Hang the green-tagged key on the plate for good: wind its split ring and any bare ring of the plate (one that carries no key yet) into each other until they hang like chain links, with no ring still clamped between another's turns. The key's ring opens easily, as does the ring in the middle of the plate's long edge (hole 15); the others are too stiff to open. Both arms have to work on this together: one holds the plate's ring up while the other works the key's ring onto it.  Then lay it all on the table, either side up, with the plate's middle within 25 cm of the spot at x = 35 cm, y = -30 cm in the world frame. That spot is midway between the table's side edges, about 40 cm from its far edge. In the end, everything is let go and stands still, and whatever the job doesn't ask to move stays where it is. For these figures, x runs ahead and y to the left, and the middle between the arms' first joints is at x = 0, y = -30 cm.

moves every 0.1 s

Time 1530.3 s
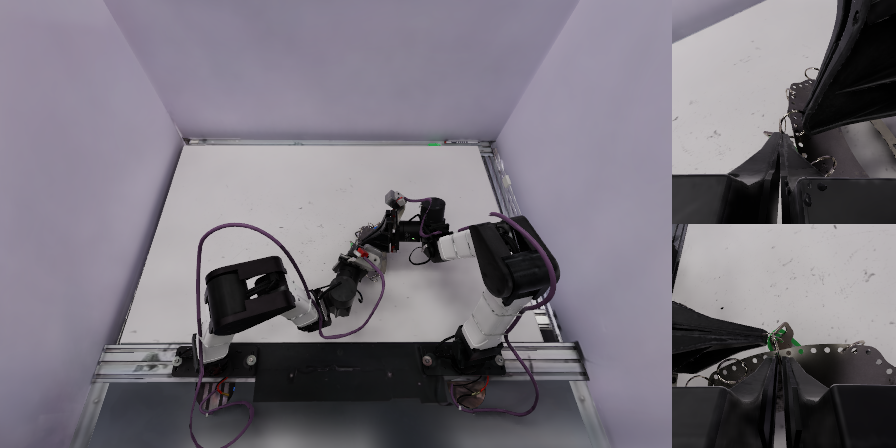C559 R518688348401513510515537592002 L517685350529508595588536470002

R497498510504503498499 L503498499
R497498510504503498499 L503498499
R497498510504503498499 L503498499
R497498510505503498499 L503498500
R497498510505503498499 L502498500
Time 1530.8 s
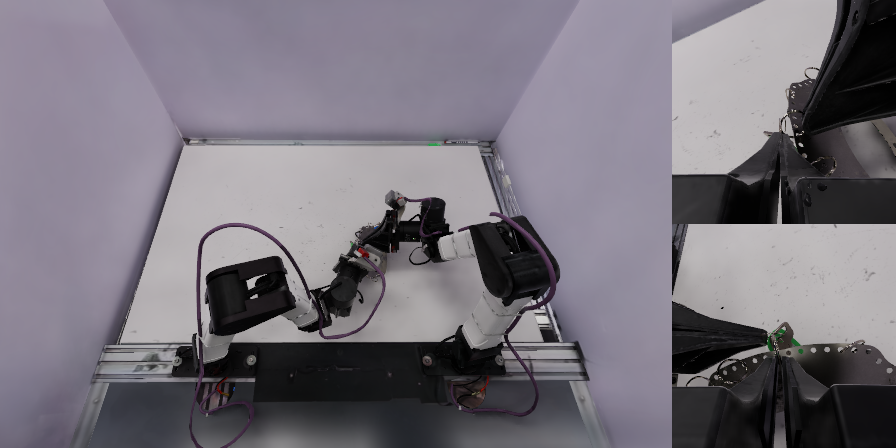C559 R518688348401513510515538591002 L517685350529508595588536470002

R496498510505503498499 L502498500
R496498510505503498499 L502498500
R496498510505503498499 L502498500
R496498510505503498499 L502498500
R496498510505503498499 L502498500
R496498510505503498499 L503498499
R496498510505503498499 L505499499
R496498510505503498499 L505499499
R496498510505503499499 L505499499
R496497510506503499499 L504498499
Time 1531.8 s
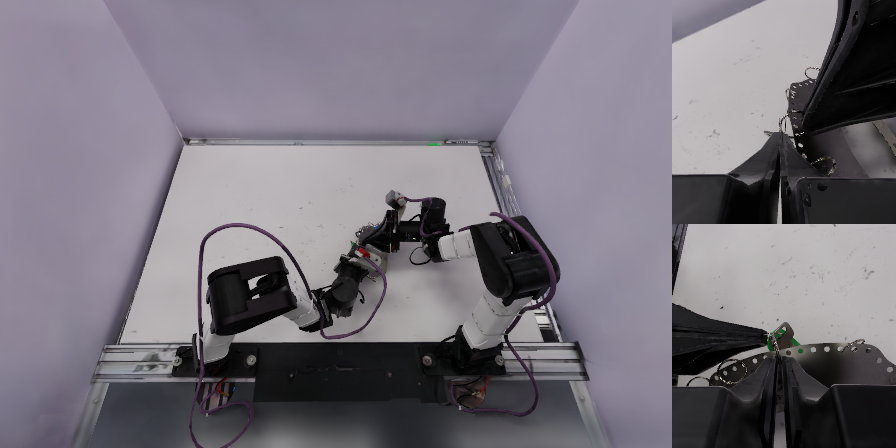C559 R518689348401514511515538591002 L517685350529508595589536470002

R495497510506503499499 L504498499
R495498510505503498499 L504498499
R495498510505503498499 L504498499
R495498510505503498499 L504498499
R495497510506503499499 L503499499
R495497510506503499499 L503498499
R495497510506503499499 L503498499
R495498510505503498499 L503498499
R496498509505503498499 L503499499
R496498510505503498499 L503498499
R495497510506503499499 L506499498
R494497510506503499499 L508500497
R494497510506503499499 L508500497
R494497510505503498499 L507500497
R494497510505503498499 L507499497500503499498
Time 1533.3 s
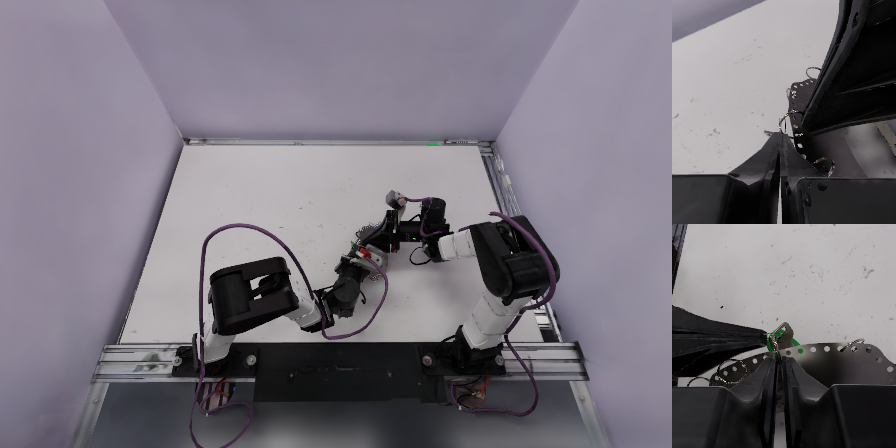C559 R518689348402514511515539591002 L518685350527508596589536472002

R494496510505503499499 L507499497500503499498
R494496510506503499499 L507499497500503499498
R494496510506503499499 L507499497500503499498
R494496510506503499499 L507499497500504499498
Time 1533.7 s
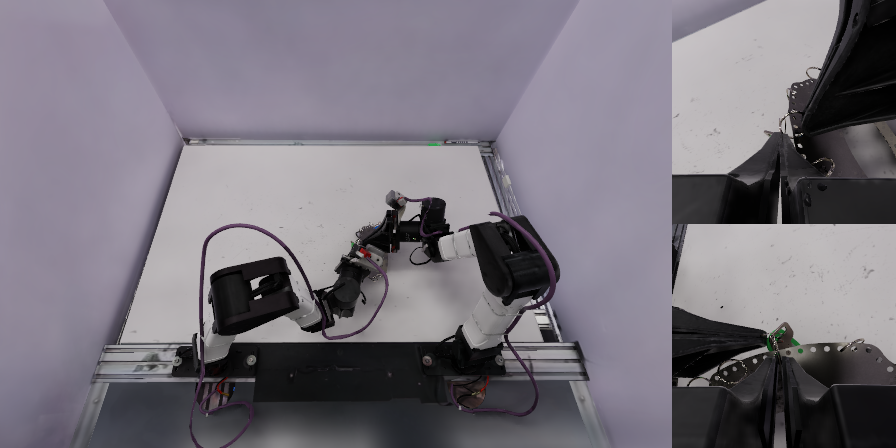C559 R518689348402514511515539591002 L518685350527508596589536472002

R494496510505503498499 L507499497500504499498
R494496510505503498499 L507499497500504499498
R494496510506503499499 L507499497500504499498
R494496510506503499499 L507499497500504499498
R494496510506503499499 L507499497500504499498
R494496510506503499499 L507499497500504499498
R493496510505503498499 L509500497500504499498
R493496510505503498499 L512501496500504499498
R493496510506503499499 L512501496500504499498
R493495511506503499499 L511501496500504499498
R492495510506503499499 L511500496500505499498
